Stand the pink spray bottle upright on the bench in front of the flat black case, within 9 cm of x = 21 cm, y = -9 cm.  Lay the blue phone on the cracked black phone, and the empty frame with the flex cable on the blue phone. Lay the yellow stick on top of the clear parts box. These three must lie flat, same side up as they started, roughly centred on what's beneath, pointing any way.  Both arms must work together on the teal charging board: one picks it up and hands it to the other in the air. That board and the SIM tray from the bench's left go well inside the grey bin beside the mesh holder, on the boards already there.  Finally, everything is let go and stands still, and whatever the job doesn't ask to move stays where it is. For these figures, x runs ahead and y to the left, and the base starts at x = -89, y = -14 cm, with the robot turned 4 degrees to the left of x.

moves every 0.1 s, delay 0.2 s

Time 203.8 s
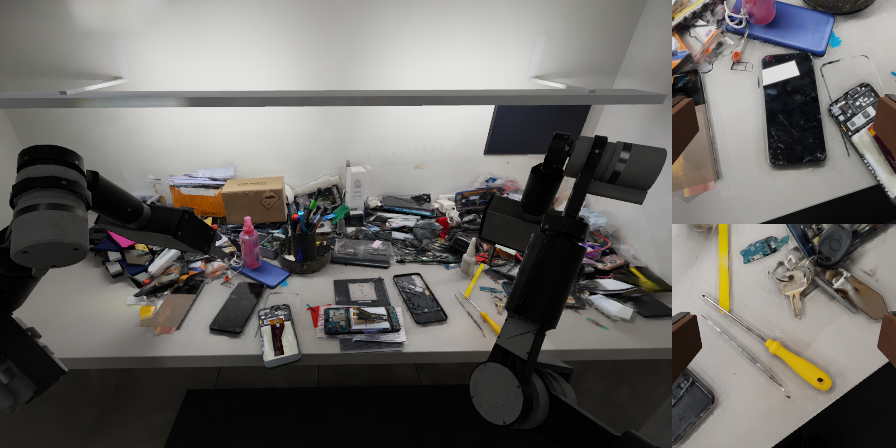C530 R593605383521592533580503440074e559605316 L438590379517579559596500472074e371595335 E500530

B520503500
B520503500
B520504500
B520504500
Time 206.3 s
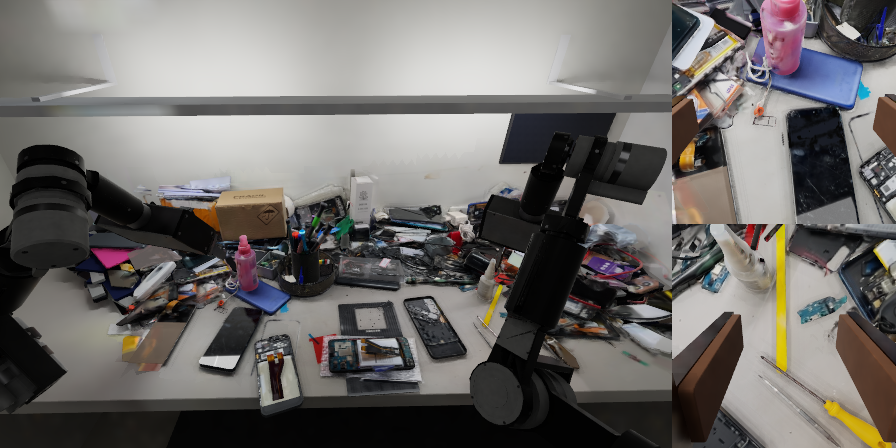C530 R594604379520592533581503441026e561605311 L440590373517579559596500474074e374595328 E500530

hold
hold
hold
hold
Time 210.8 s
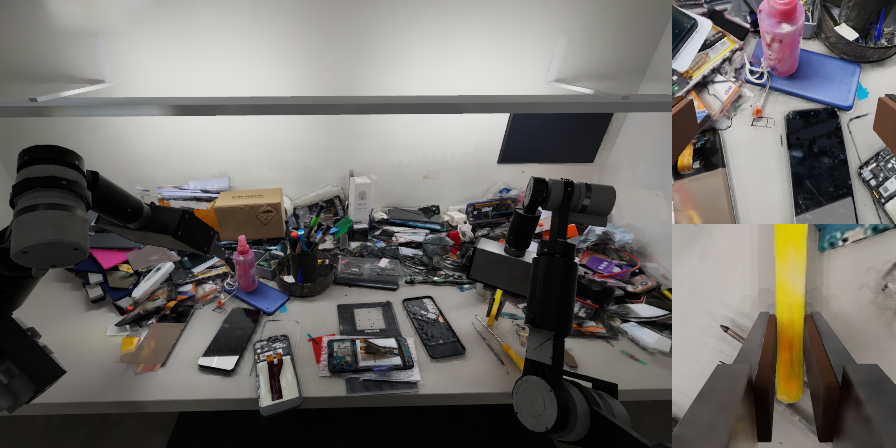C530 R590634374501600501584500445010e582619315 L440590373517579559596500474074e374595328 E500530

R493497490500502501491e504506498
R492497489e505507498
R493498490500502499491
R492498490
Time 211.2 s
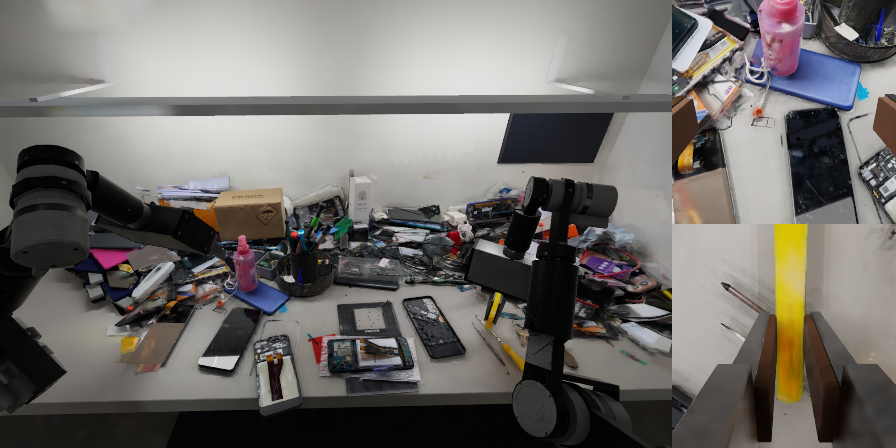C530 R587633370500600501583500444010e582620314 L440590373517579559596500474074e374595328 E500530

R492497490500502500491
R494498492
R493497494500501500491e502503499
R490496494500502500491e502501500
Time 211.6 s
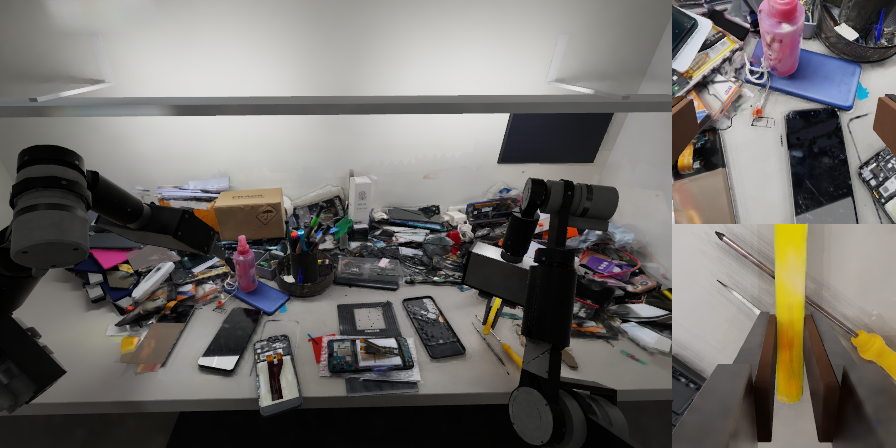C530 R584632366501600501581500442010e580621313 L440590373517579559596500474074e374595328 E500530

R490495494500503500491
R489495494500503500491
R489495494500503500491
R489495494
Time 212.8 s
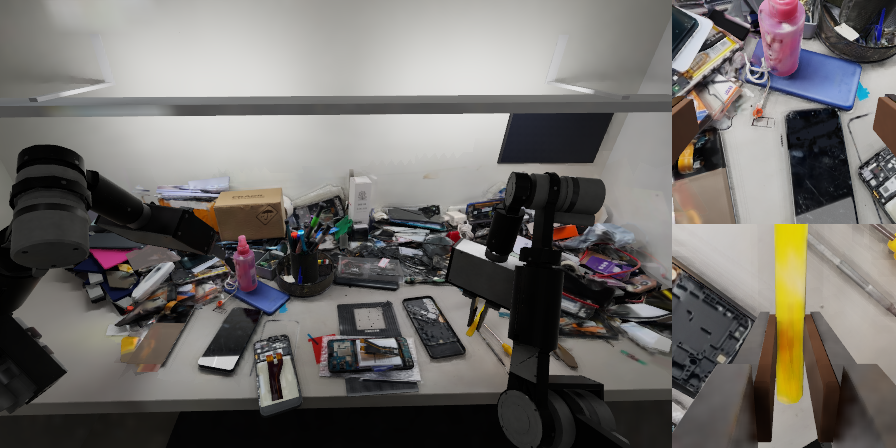C530 R573627361501600501576500434010e575619311 L439590373516579559596500474074e374595328 E500530

R496498501e496496500 Le500500500
R497498502500501500491
R495497502
R494497501500502500491
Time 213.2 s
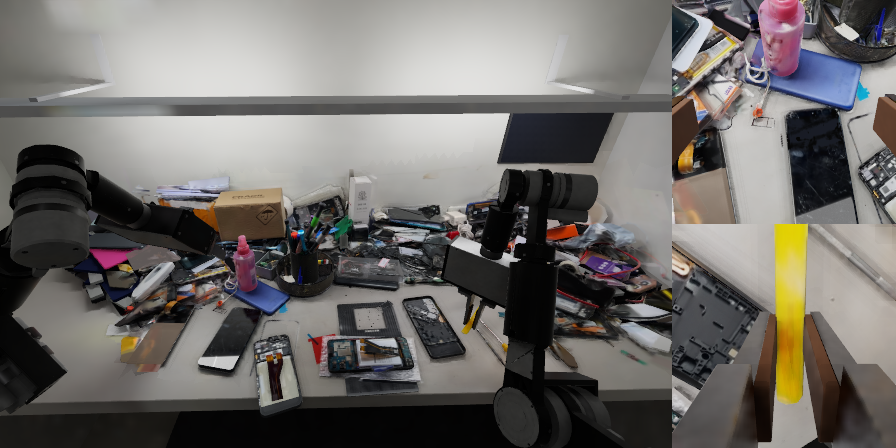C530 R571626362501600500575500434010e573618311 L439590373516579559596500474074e374595328 E500530

R495498501
R496498502
R496498502500501500491
R496498501
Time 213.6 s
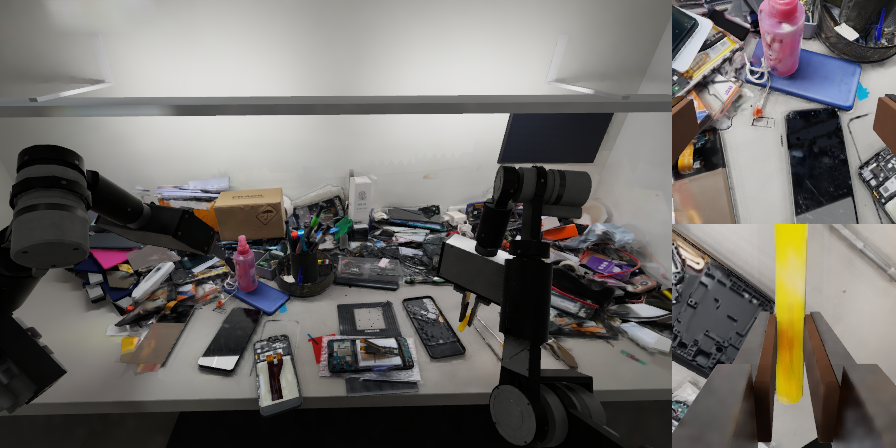C530 R569625362501600500574500432010e571616311 L439590373516579559596500474074e374595328 E500530

R497499501
R497499501500501500491
R497498501
R498499501
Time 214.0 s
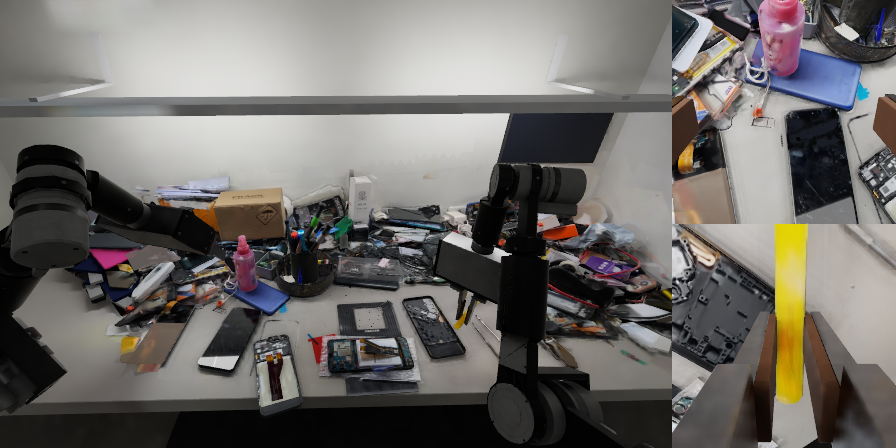C530 R568624363501600500573500431010e570615312 L439590373516579559596500474074e374595328 E500530

R498499500500501500491
R498499500
R498499501
R498499501
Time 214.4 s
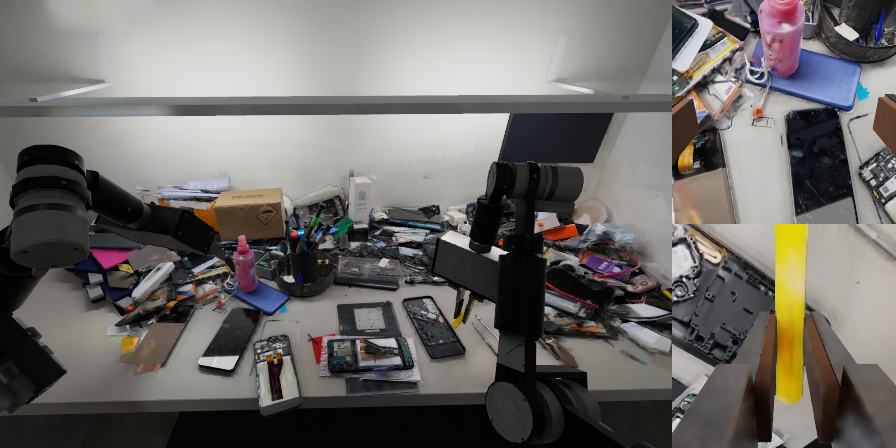C530 R567624363501600500572500431010e569615312 L439590373516579559596500474074e374595328 E500530

R498499501500501500491
R498499501
R498499500
R498499500500501500491
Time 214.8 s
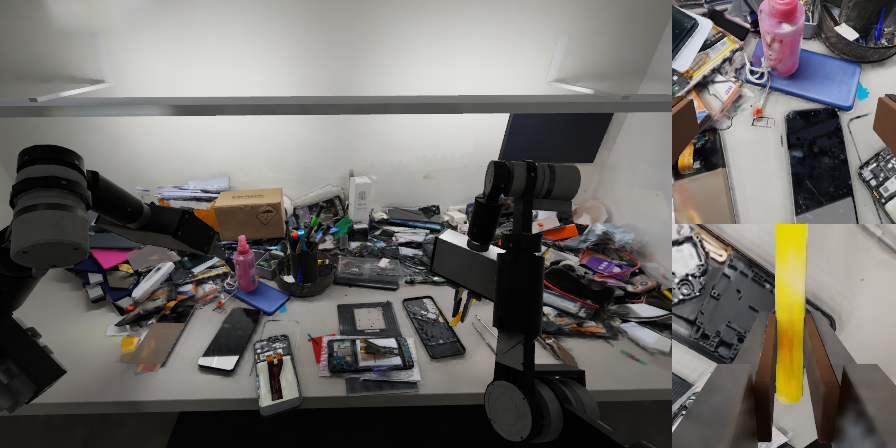C530 R566623363501600500572500430010e569614312 L439590373516579559596500474074e374595328 E500530

R498499501
R498499501
hold
hold
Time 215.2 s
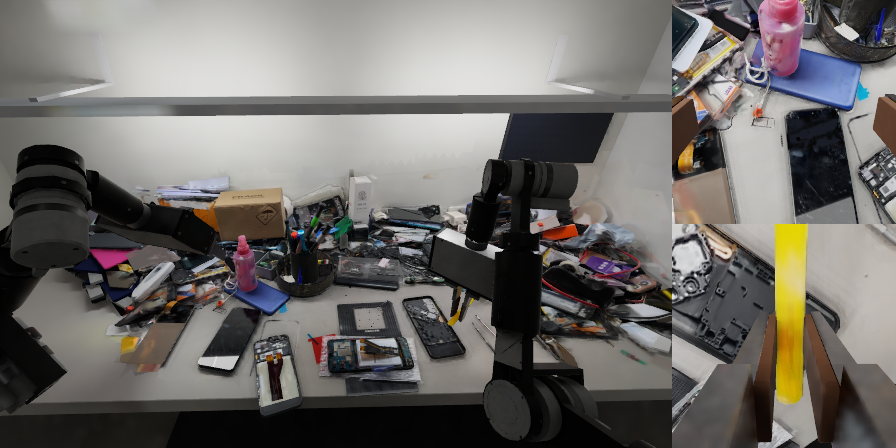C530 R565623364501600500571500430010e568613312 L439590373516579559596500474074e374595328 E500530

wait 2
R498501504501501500491e499500500
R494503516504500500491e499499500
R487505529507499501491e498497501
R479507540509500502491e497495501
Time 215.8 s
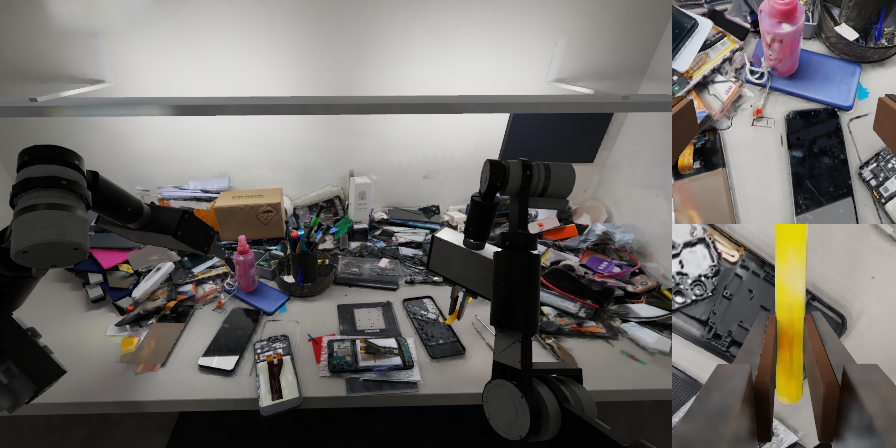C530 R564624367501600504571502430010e568613312 L439590373516579559596500474074e374595328 E500530

R470508547511501504491e497494502
R460507549512501507491e497494502
R453506549512501509491e496493502
R448505545511502511492e496492502
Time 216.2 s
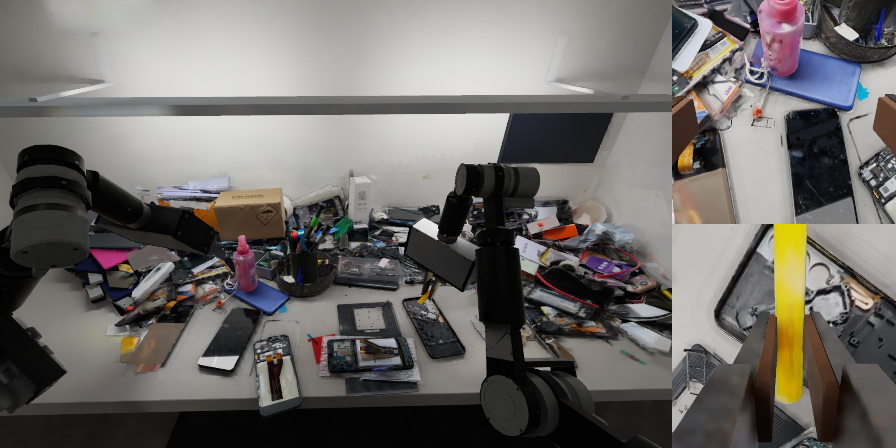C530 R550627388494598521569519431010e567611312 L440590373516579559596500474074e374595328 E500530

R447504539509503513492e496493502
R450503532507503513492e497493502
R457501524505503512492e497494501
R468500516503503510491e498495501
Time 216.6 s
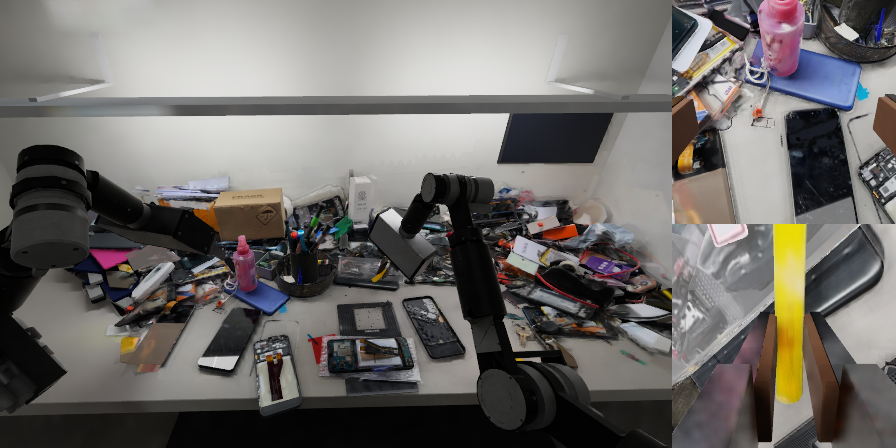C530 R526628406477590536560543432010e565608313 L439590373516579559596500474074e374595328 E500530

R481500508501502506491e499497501
R494500502e500498501
hold
hold
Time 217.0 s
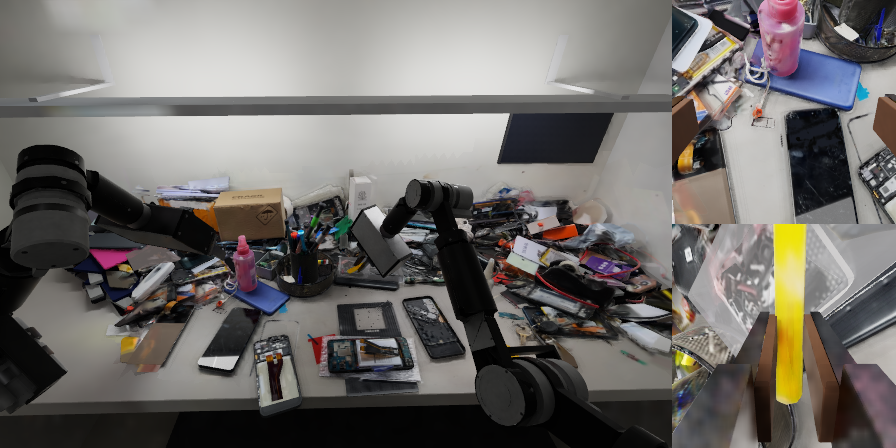C530 R517628411469587539553550432010e565607313 L439590373517579559596500474074e374595328 E500530

hold
hold
R500500500500500500515
R500500500500500500515
R500500500500500500505
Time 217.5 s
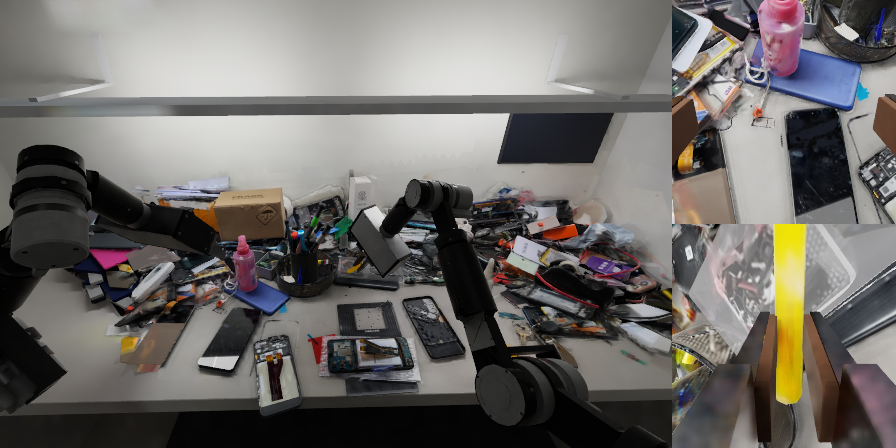C530 R517628411469587540553550432019e565607313 L439590373517579559596500474074e374595328 E500530

hold
hold
hold
hold
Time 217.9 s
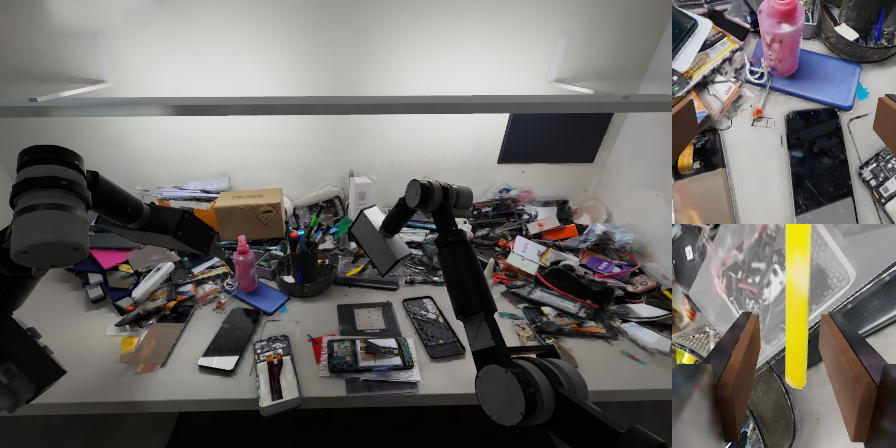C530 R517628411469587540553550432025e565607313 L439590373517579559596500474074e374595328 E500530

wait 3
R508499499499502499500e500500500
R532497496496507497500e502500500
R560494490493514496500e503502501
R579494480489520497500e504503500
R588497469486525498500e505502501
R585499460484527499500e506503501
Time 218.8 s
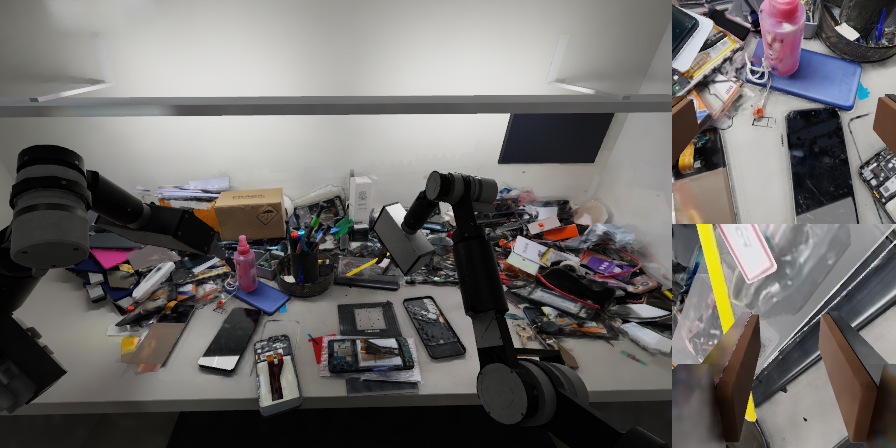C530 R542626405482592534540538417025e566607313 L439590373516579559596500474074e374595328 E500530

R572501455484526501500e505502501
R552502460487521503500e504502501
R528502475492512503500e503501500
R510501491497505501500e501500500
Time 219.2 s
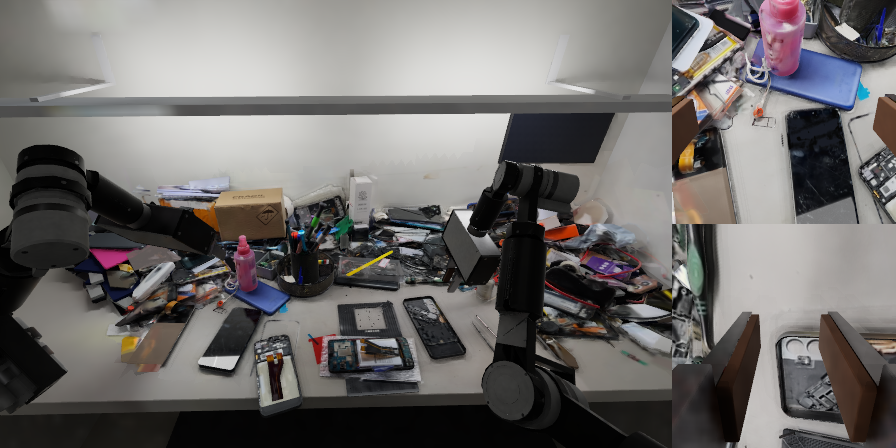C530 R574627387491598515504516401025e568608314 L440590373517579559596500474074e374595328 E500530

R501500499
R500500500
hold
hold
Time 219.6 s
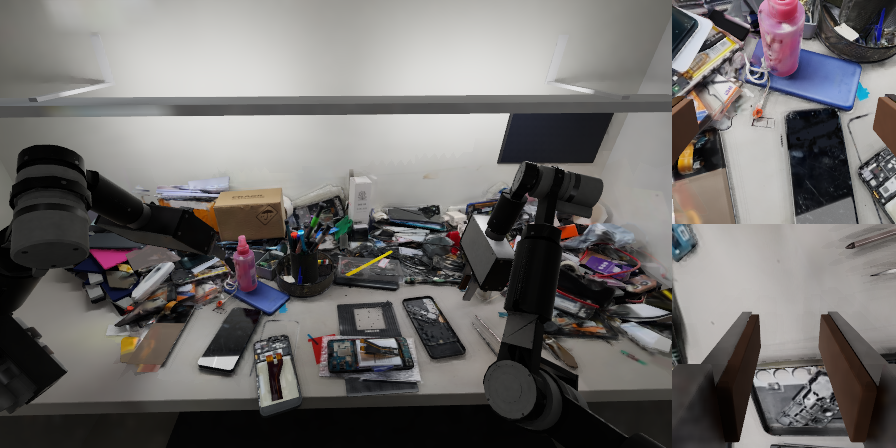C530 R576627385491599513500513401025e570609315 L440590373516579559596500474074e373595327 E500530

R533505495496508497500e515503507
R591510481488524493500e545506518
R597508476487527494500e550506518
R545502489494512497500e524502508
R507500499
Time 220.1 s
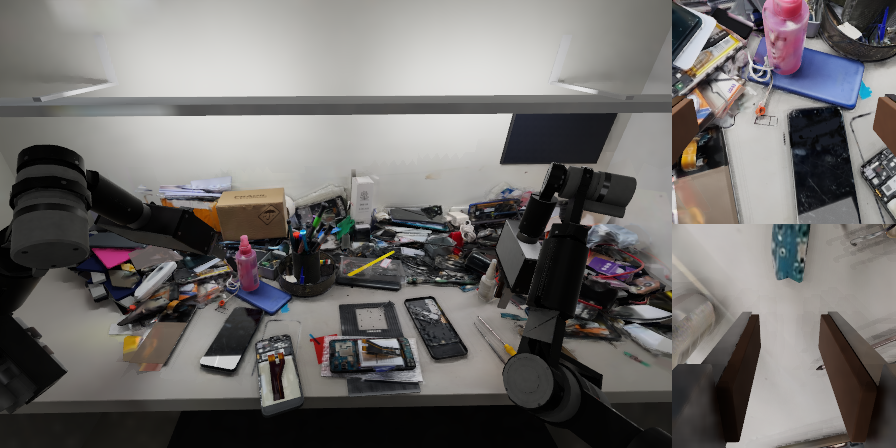C530 R605630378500600501473501404024e579610318 L440590373517579559596500473074e374595328 E500530

hold
hold
hold
L503504506e499501500
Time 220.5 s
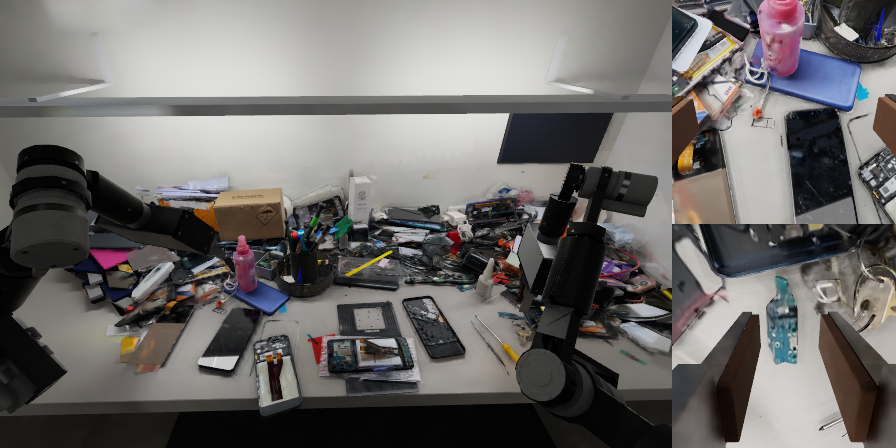C530 R607630378500600500472500404024e583610320 L440590373516579559596500474074e373596327 E500530

L509514521500501499500e496505498
L512524536500503499500e492509496
L510531543501503500500e490511495
L506530540502502500500e491510495
L502521525502501501500e493507496
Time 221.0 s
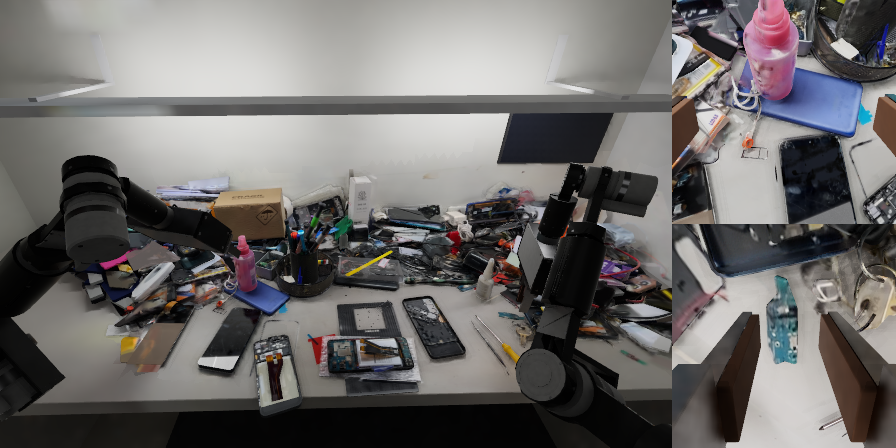C530 R607630378500600500472500404024e583610320 L445599388520578560595499470074e371598326 E500530

L499509509e497503498
L499501501
hold
hold
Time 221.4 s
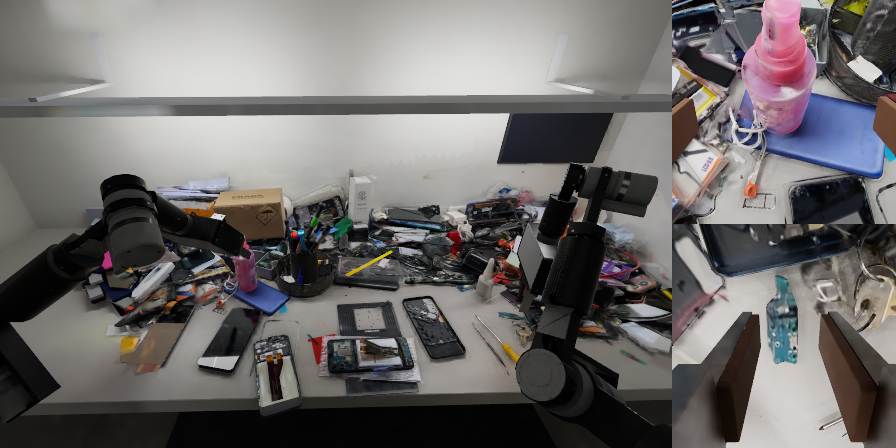C530 R607630378500600500472500404024e583610320 L445605394520577561595500469074e370601325 E500530

hold
L504513512e501505498
L511539533e505515496
L510545534e506516495
L503523514e502508497
L500504501
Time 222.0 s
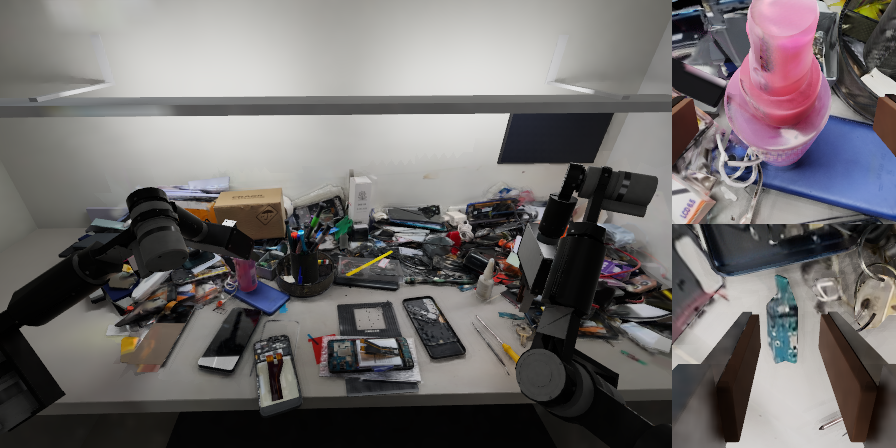C530 R607630378500600500472500404024e583610320 L448617405520576561595500469074e371603324 E500530

hold
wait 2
L500500500500501500495
L500500500500501500495
L499500500500500500489
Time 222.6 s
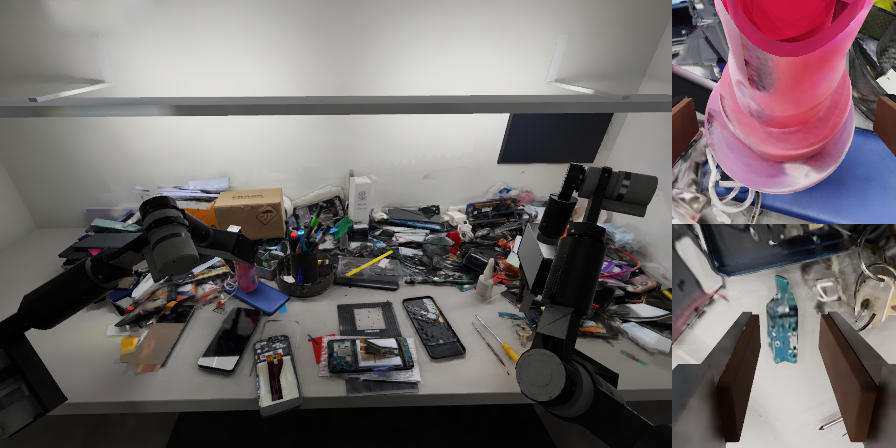C530 R607630378500600500472500404024e583610320 L448618405520577561595500468072e371605324 E500530

L500500500500500500489
L500500500500500500489
L500500500500500500489
L500500500500500500489
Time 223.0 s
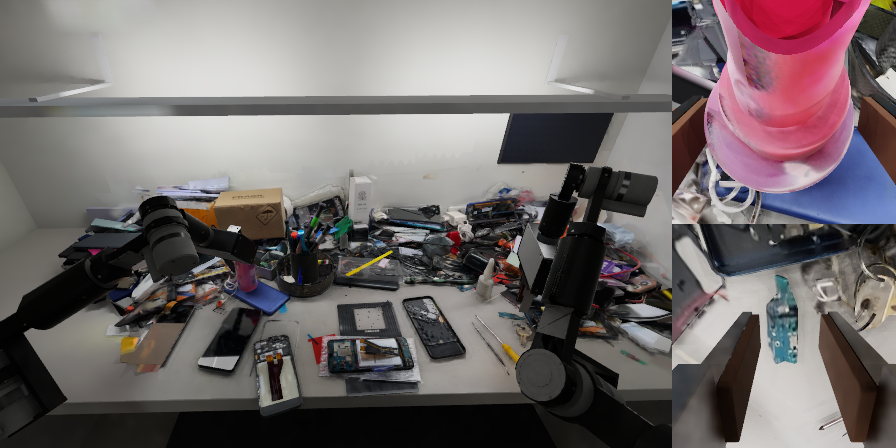C530 R607630378500600500472500404024e583610320 L448618405520577561595500468056e371605324 E500530

L500500500500500500489
L500500500500500500489
L500500500500500500489
L500500500500500500495
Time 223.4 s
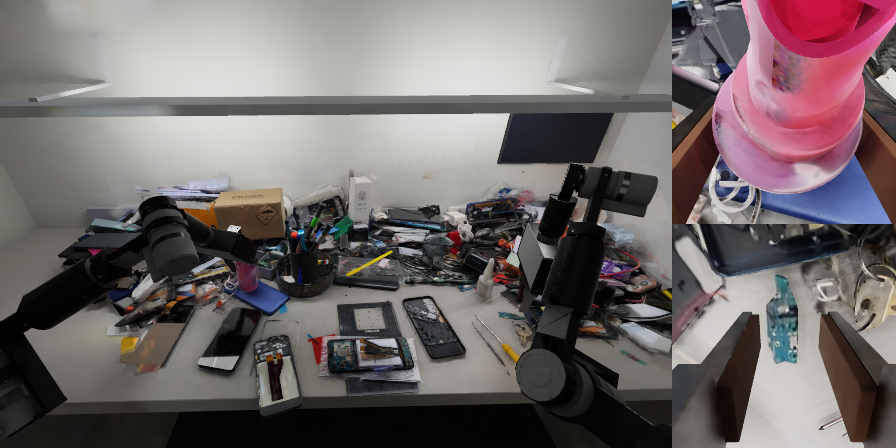C530 R607630378500600500472500404024e583610320 L448618405520577561595500468047e371605324 E500530

L500500500500500500495
L500500500500500500495
L500500500500500500505
hold
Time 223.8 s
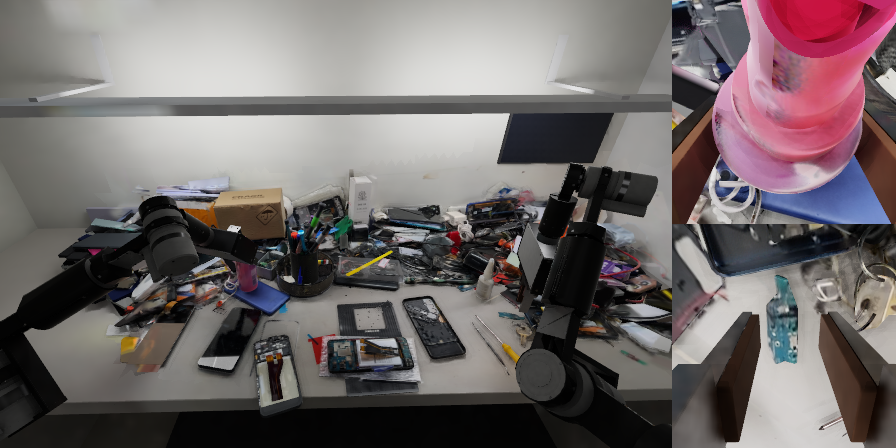C530 R607630378500600500472500404024e583610320 L448618405520577561595500468047e372604324 E500530

hold
L512494491499503500500e508496503
L542480467496511503500e527485511
L568464441494520507500e548472517
L573455426495525509500e556465517
L559460429498523510500e551466511
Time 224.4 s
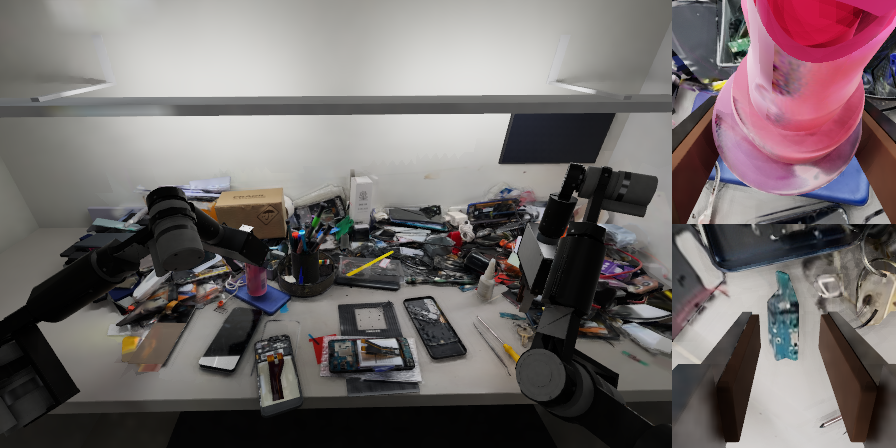C530 R607630378500600500472500404024e583610320 L465610390525582552588503453047e381599328 E500530

L534474453500515508500e534476506
L513489482500506503500e513491502
L503498497
hold
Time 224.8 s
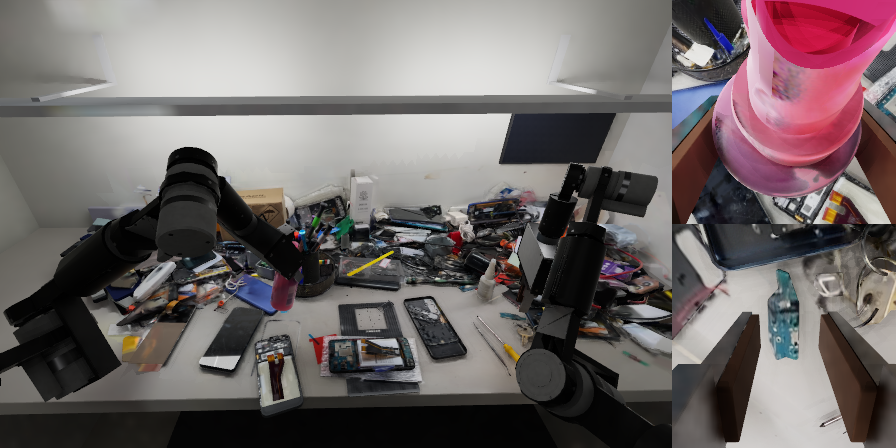C530 R607630378500600500472500404024e583610320 L482598370527586543574510434047e397589332 E500530

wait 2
L507503507500500498500e503503499
L526512523500497494500e512511497
L543523539501494491500e524518494
L550532548502494490500e530522491
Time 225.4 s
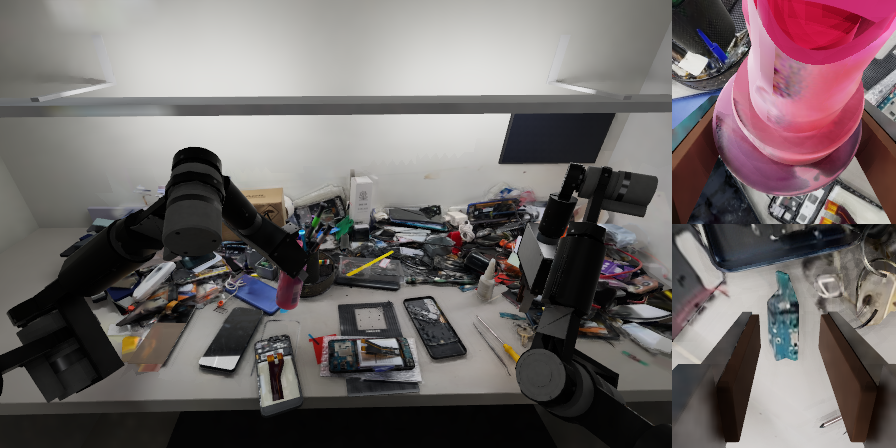C530 R607630378501600500472500404024e583610320 L487601375530584544576507435047e401591331 E500530

L546536548503495491500e530522489
L535534538503496494500e526518490
L521523522502498498500e517511493
L508509507e507503497
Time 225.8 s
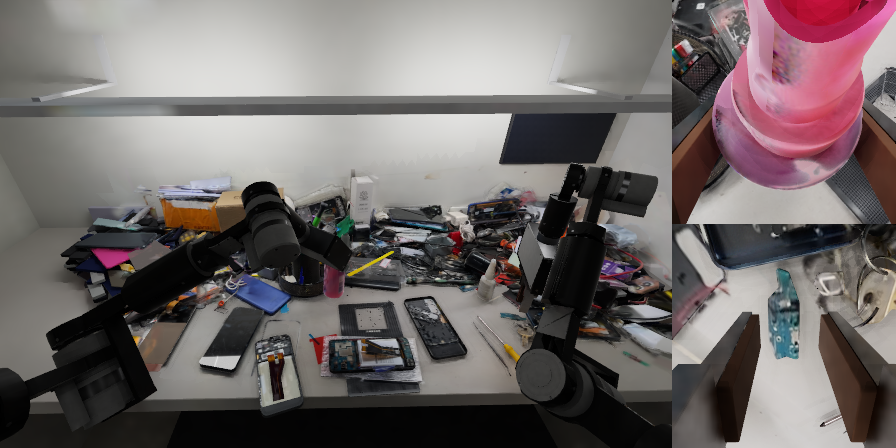C530 R607630378501600500472500404024e583610320 L507615396538577551581499442047e411598328 E500530

hold
hold
hold
hold
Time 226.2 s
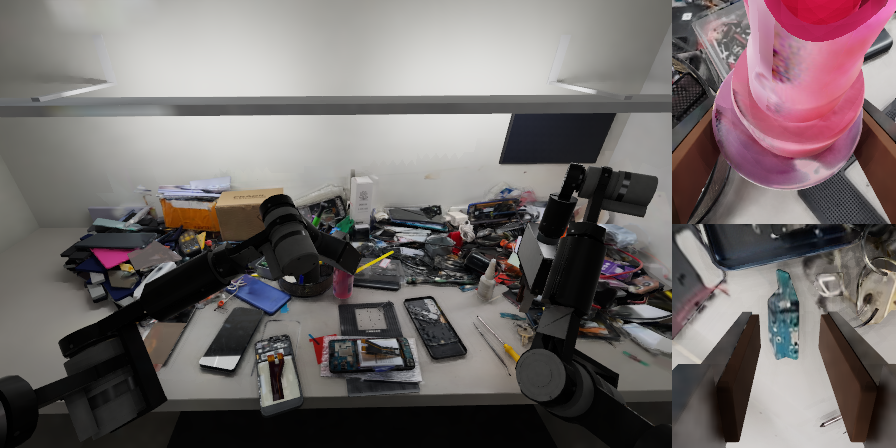C530 R607630378501600500472500404024e583610320 L508617397537577552581500442047e414601326 E500530

L500503500e500503499
L500509500e500508497
L500510500e500509497
L500505499e500504499
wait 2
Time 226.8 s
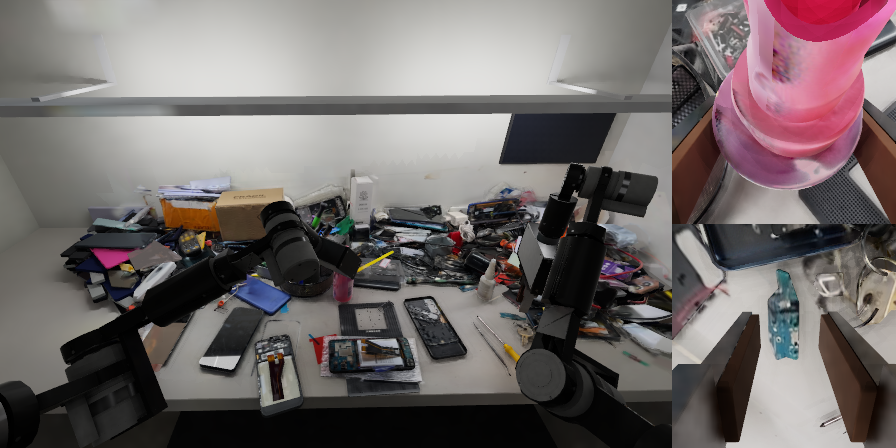C530 R607630378501600500472500404024e583610320 L509620397537577552581500442047e414603326 E500530

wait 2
L500500500500500500527
L500500500500500500527
L500500500500500500509
hold
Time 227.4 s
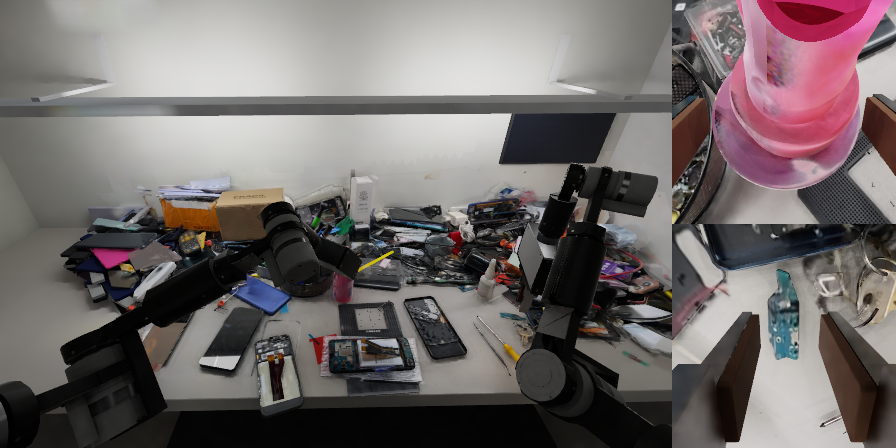C530 R607630378501600500472500404024e583610320 L509620397537577552581500442073e414603326 E500530

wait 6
L496491493e498500501
L486472477e493499502
L478460466e490498503
L481469473e491498502
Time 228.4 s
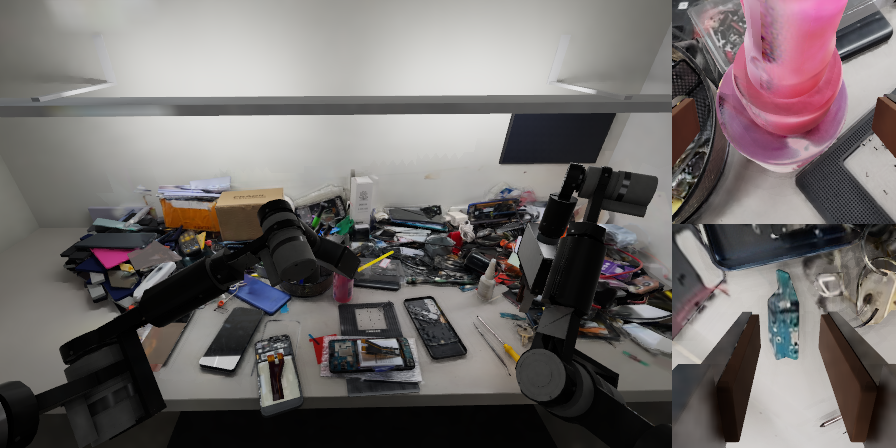C530 R607630378501600500472500404024e583610320 L505614392537577552581500442073e413603326 E500530

L492488490e496499501
L499498499
hold
hold
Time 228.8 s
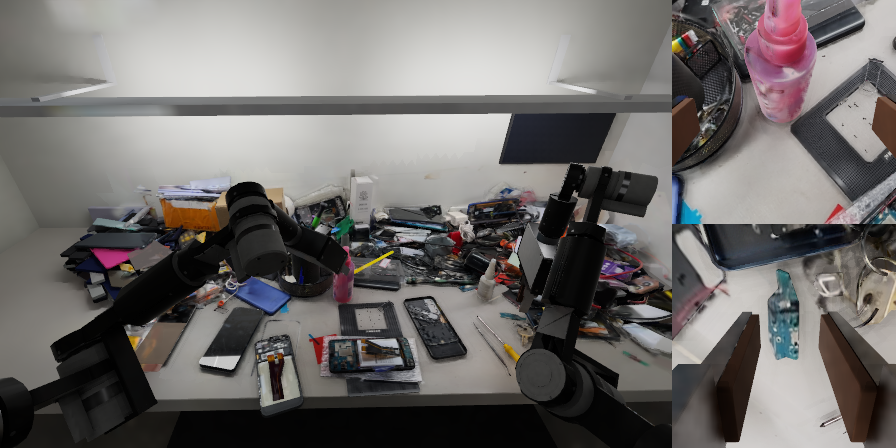C530 R607630378501600500472500404024e583610320 L501607385537577552581500442073e411602326 E500530

hold
L500500500500500500460
L500500500500500500460
L500500500500500500467
L500500500500500500480
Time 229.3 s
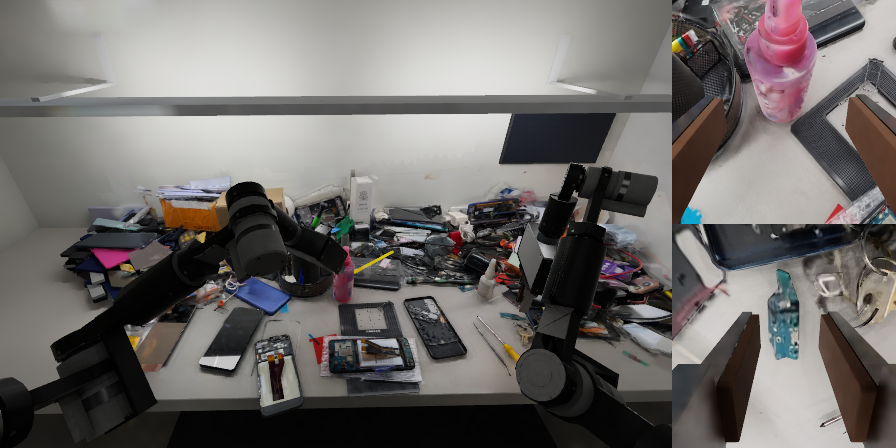C530 R607630378501600500472500404024e583610320 L501607385537577552581500442038e411602326 E500530

L500500500500500500493
hold
hold
hold
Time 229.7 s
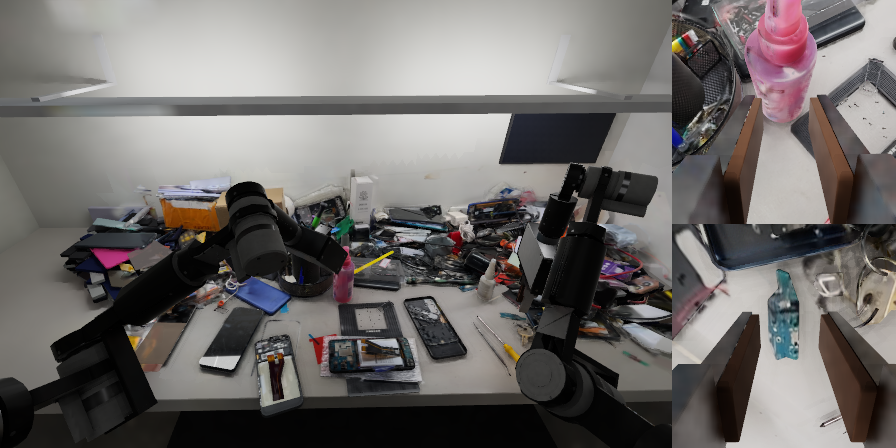C530 R607630378501600500472500404024e583610320 L501607385537577552581500442019e411602326 E500530

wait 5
L499501500499498499500e500500500
L494503502497495499500e498500500
L488507504494492499500e496499501
L482510505491488497500e494499502
L476512506490484496500e492499502
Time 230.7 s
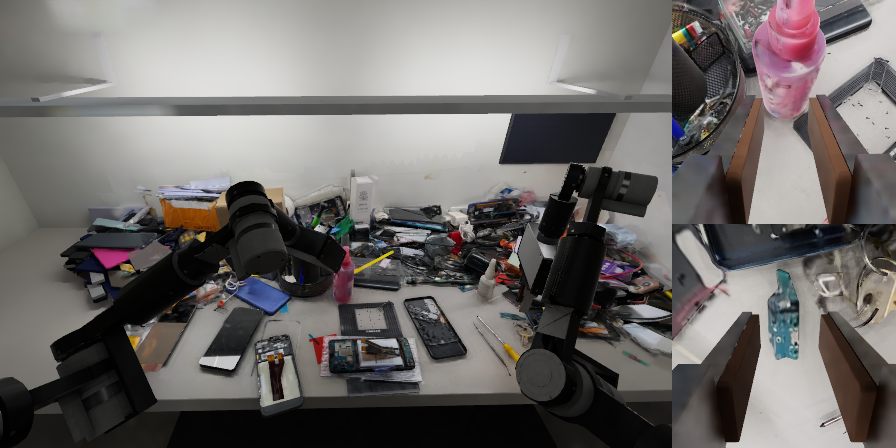C530 R607630378501600500472500404024e583610320 L498608386535579550585496448018e410602327 E500530

L472514506488480496500e491497502
L469515506486478496500e491496503
L466514505486476496500e490496503
L463514503485473496500e488496503
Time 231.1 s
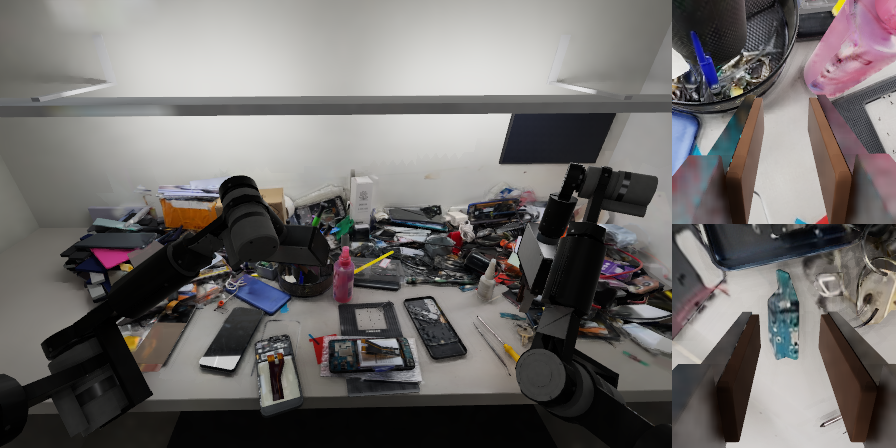C530 R607630378501600500472500404024e583610320 L486615388526586544596483477018e406601327 E500530

L461514502485471496500e488495503
L461513501486471497500e487495502
L461511499486471498500e488495502
L462509497486470498500e488495502
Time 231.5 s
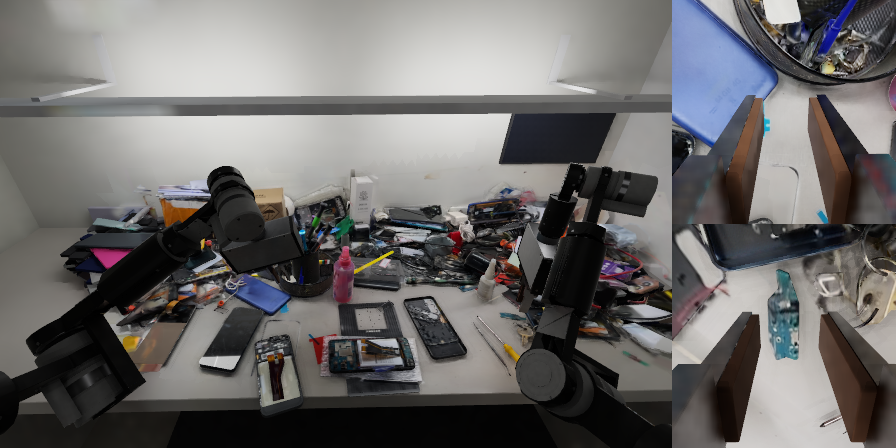C530 R607630378501600500472500404024e583610320 L469621388514594531594477525018e401599328 E500530

L463508495487470498500e487496502
L465506494488472499500e487496501
L468505494490474500500e489496501
L471503494491476501500e490496501
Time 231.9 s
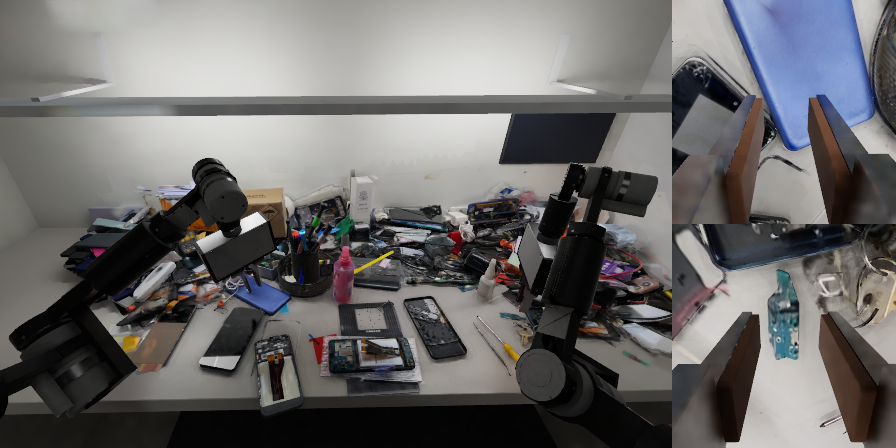C530 R607630378501600500472500404024e583610320 L452625386506599516571485568018e395597329 E500530

L475502494491479501500e491496501
L479501494493482501500e492497501
L483500495495485501500e493498500
L488500497496489501500e495499500
